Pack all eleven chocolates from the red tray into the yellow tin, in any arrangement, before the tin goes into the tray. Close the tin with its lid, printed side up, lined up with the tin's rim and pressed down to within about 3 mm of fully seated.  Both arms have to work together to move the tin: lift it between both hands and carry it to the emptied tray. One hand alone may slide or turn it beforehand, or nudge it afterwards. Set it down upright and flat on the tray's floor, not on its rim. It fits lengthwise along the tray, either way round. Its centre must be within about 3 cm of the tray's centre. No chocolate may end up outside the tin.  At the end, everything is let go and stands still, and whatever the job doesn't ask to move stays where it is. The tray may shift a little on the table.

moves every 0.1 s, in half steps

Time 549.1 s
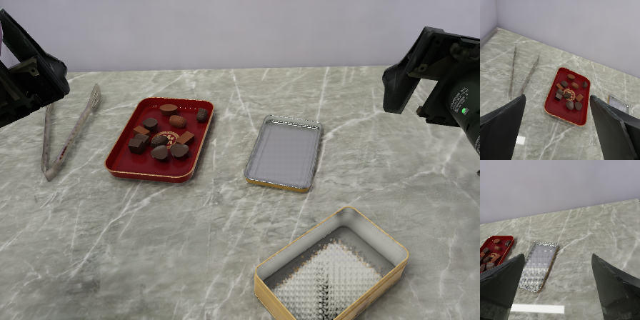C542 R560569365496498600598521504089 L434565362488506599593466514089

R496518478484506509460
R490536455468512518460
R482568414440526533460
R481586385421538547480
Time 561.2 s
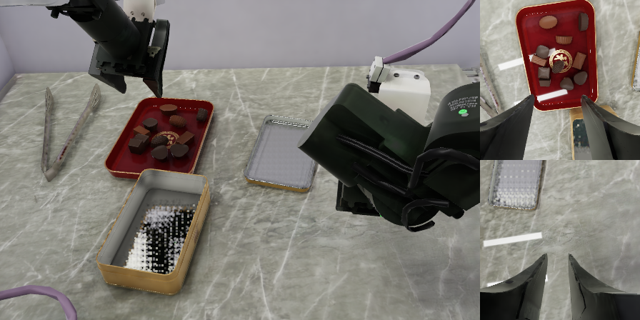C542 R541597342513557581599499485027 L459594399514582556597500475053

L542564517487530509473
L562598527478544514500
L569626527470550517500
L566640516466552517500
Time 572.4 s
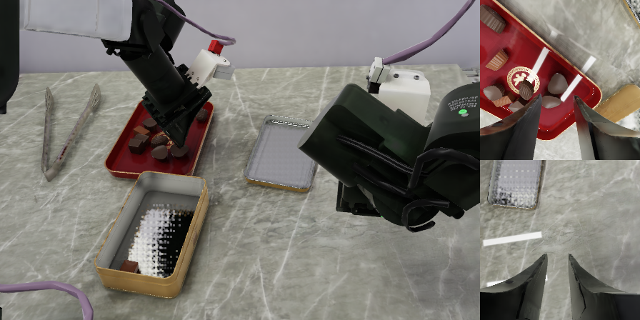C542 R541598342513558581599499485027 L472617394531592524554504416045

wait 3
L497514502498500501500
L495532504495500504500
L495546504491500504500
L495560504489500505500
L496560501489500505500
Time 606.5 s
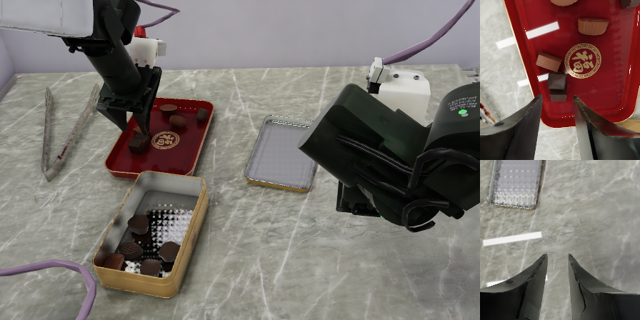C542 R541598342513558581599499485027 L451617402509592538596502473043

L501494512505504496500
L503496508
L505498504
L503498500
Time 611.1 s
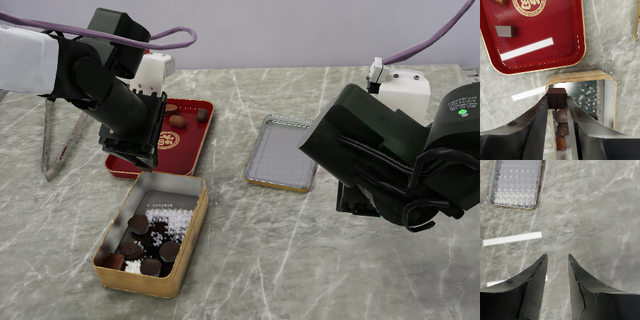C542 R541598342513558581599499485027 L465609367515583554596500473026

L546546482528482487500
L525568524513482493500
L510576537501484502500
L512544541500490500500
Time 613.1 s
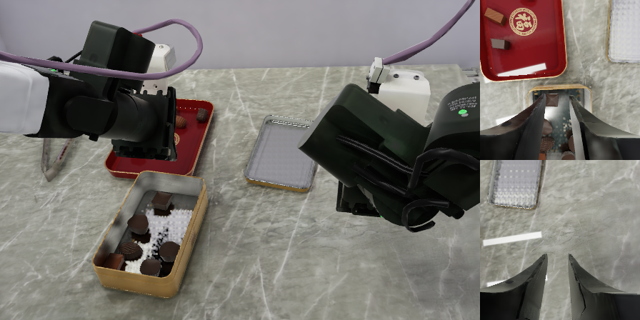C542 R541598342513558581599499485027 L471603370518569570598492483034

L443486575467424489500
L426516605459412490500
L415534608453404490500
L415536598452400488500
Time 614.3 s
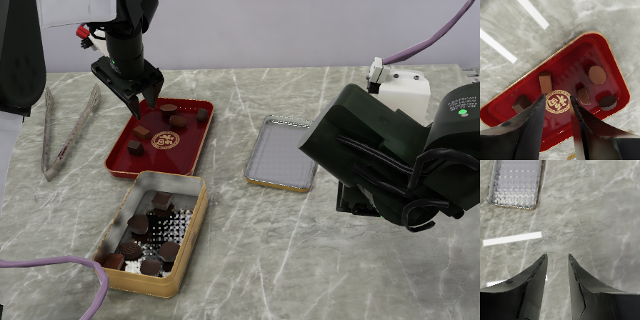C542 R541598342513558581599499485027 L451616414478592532565490575034

L485504476488492504500
L488502479491496504500
L487500482492498503500
L487500485494498505500
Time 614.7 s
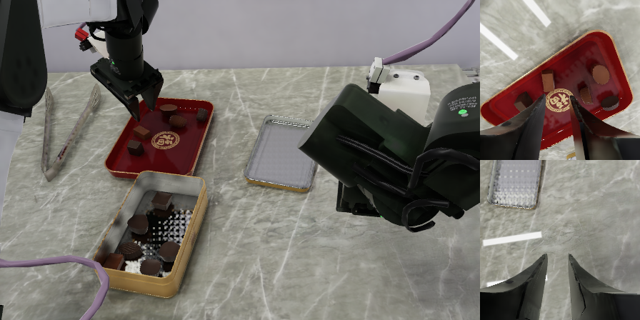C542 R541598342513558581599499485027 L451617412478593530564491576034

L488500487494498505500
L489500488
L491498494
L494498499
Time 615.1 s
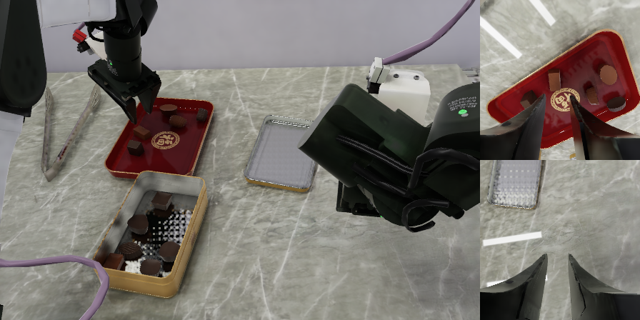C542 R541598342513558581599499485027 L450617411476593527563494577034

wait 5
L503516500497502500500
L503534500496500501500
L503548500491500501500
L503562500490500503500
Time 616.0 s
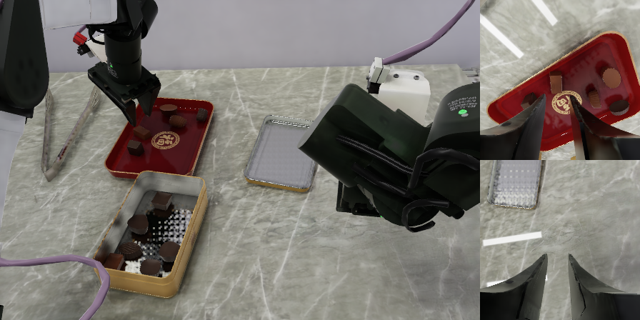C542 R541598342513558581599499485027 L449620411475594525563496577034

L503560500491500501500
L502550499491500501500
L503530500
L502520503
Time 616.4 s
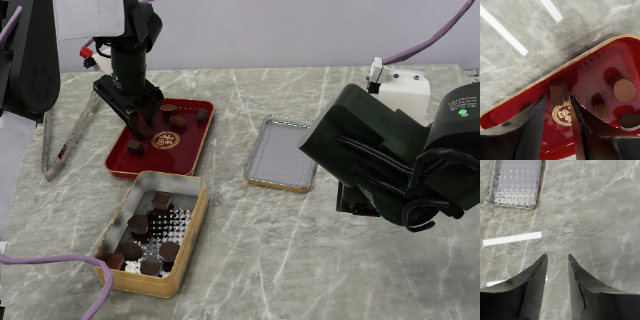C542 R541598342513558581599499485027 L449626411474594521563500577034

L503514500
L503510500
L503510500500502500494
L503510500500502500494
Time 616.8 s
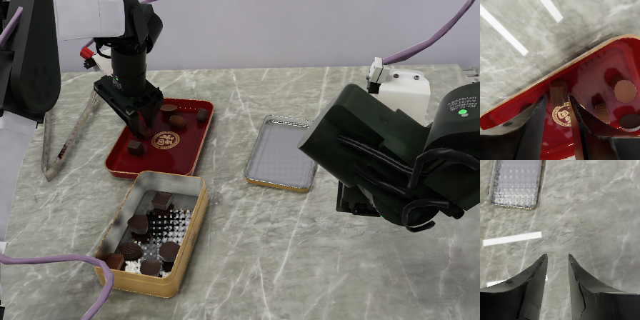C542 R541598342513558581599499485027 L449626411474594521563500577031

L503510500500500500489
L502510499499500498489
L502510496497502500489
L502508496497500500489
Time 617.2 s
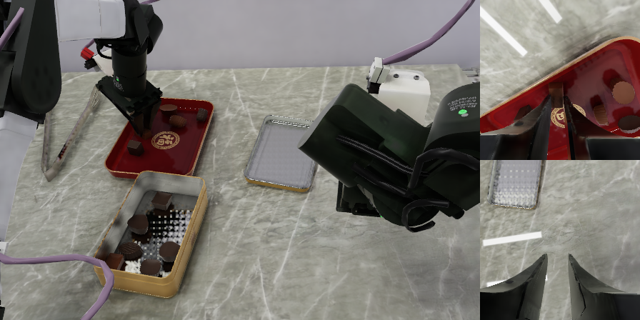C542 R541598342513558581599499485027 L449626411474594521563500577018

L502506496497500500491
L502506496497500500491
L502506496497500500494
L502504496499500498494
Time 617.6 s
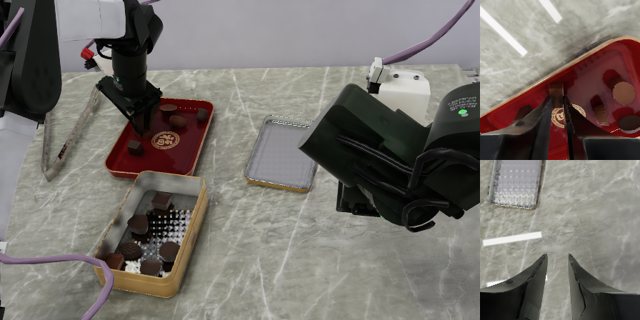C542 R541598342513558581599499485027 L449627411474594521563500577017

L500504497499500498504
L500504497
L502504496
L502504496
L502504496
L500504497
L502504496
L502504496
L502504496
L501454502509504499500
L499404506518506497500
L504358492515524497500
L509312481512544496500
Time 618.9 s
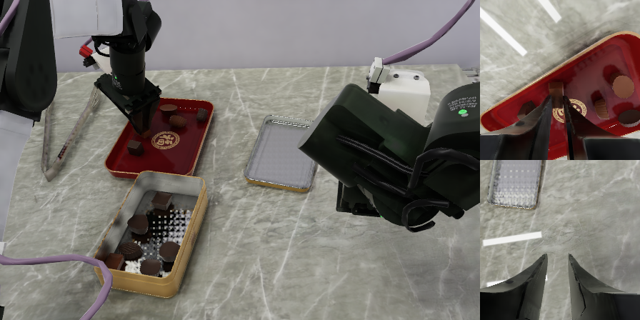C542 R541598342513558581599499485027 L450623410476594523566499575017

L527320441509568496500
L544346407506584495500
L556398366504588495500
L573438351501588494500
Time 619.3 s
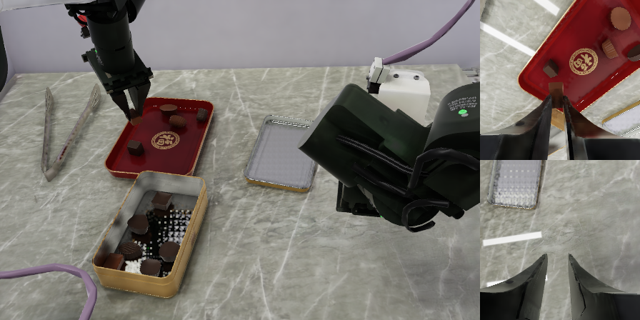C542 R541598342513558581599499485027 L453606394486596526586498551017

L582462354503584493500
L582468364506580491500
L578464369510578490500
L576462369511576487500
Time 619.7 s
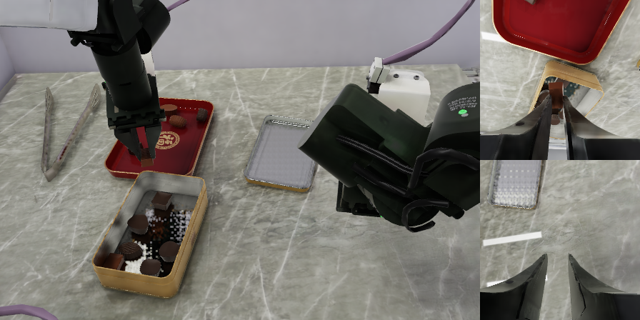C542 R541598342513558581599499485027 L464607368498597523599498516017

L574464373511576487500
L573472376508578487500
L557520412507558490500
L543566447504536492500
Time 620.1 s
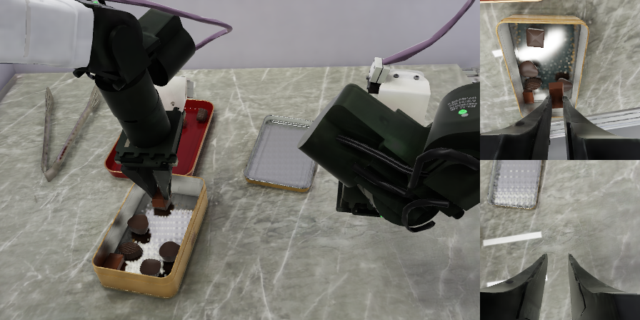C542 R541598342513558581599499485027 L473609348509598520598495484017

L523590488497518500500
L519588516492510506500
L519558530494506505500
L518532529497506502500
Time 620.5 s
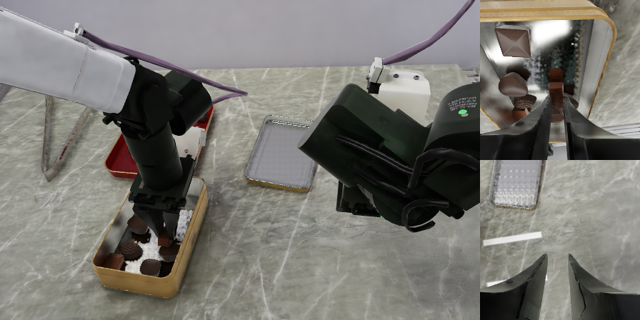C542 R541598342513558581599499485027 L473625345503599511598499481017

L518496529505506496500
L511490522506506498500
L509486516506504498514
L510486517506504498508
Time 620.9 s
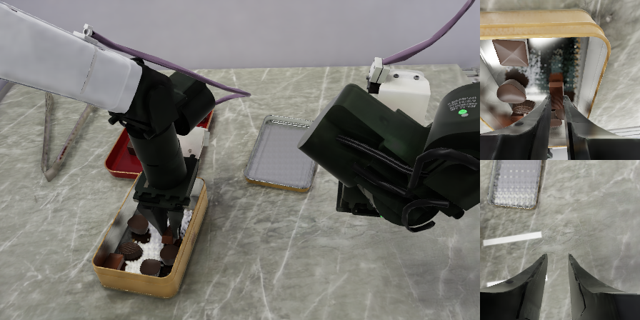C542 R541598342513558581599499485027 L474626347503599511598499481023

L510486517506506498506
L510484517506504495500
L510482517506504495500
L510480517506504495500
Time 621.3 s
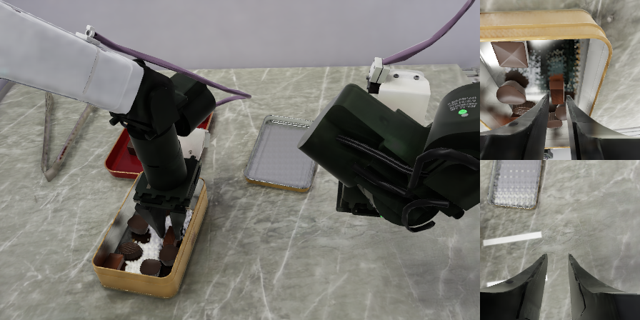C542 R541598342513558581599499485027 L474626347503599511598499480025

L512482516506504495500
L507458513514502492500
L501436504521500488500
L497394500534500478500
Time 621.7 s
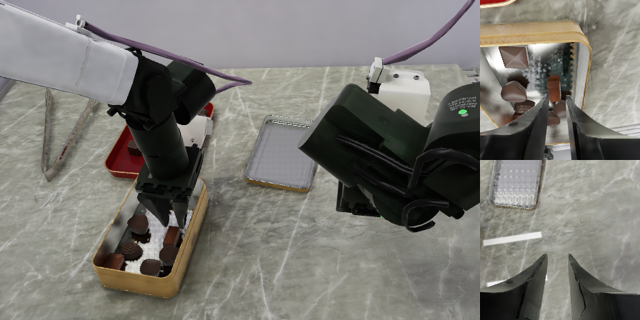C542 R541598342513558581599499485027 L476620350508598518598496479025

L494366495542500472500
L472392513530464483508
L454430538513428493508
L428488584494392502506
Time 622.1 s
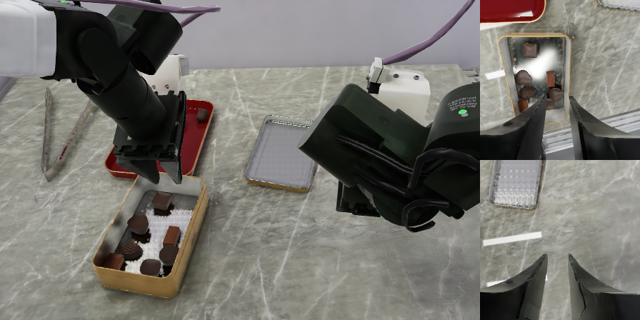C542 R541598342513558581599499485027 L474600354516591538599487490032

L411516623488370504500
L407524638491360501500
L411524633494356502500
L418526626497362500500
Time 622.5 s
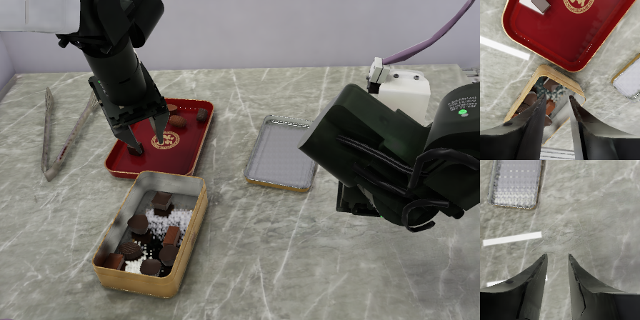C542 R541598342513558581599499485027 L463603376492593536585488550032

L420530622497366500500
L423552605494384502500
L424570587491398504500
L440574551489420505500
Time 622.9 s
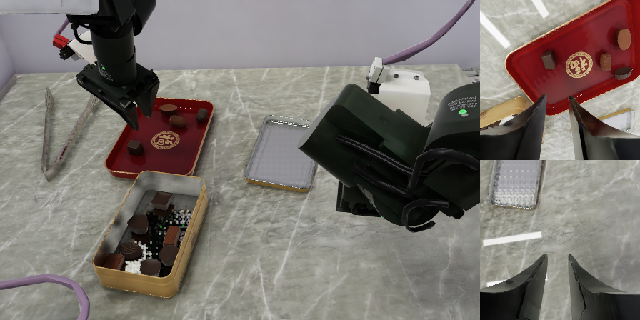C542 R541598342513558581599499485027 L454609395478594527549487586032

L454568526487436507500
L469542505490456507500
L477520499495470506500
L480508492497480507500
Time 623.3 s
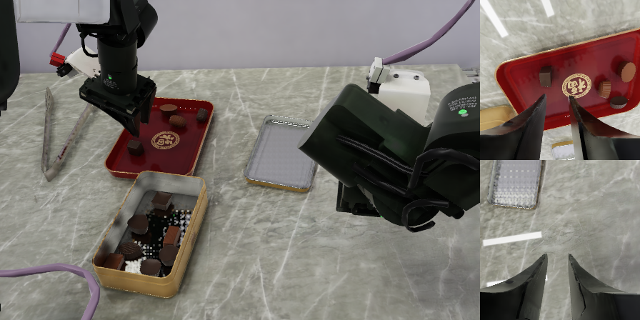C542 R541598342513558581599499485027 L452615398474595519532490594032

L479506491497486507500
L479506491496488508500
L479506491496490508500
L481506491496492508500
